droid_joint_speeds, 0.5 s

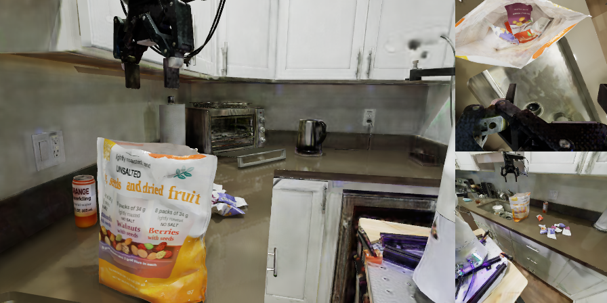R joints -21 -10 39 -116 9 109 -57, 485 198 370, 0 3 -100, -96 30 1, 88. Camera 236 527 366, 35 -91 -21, -93 -36 1

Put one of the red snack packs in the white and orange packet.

done
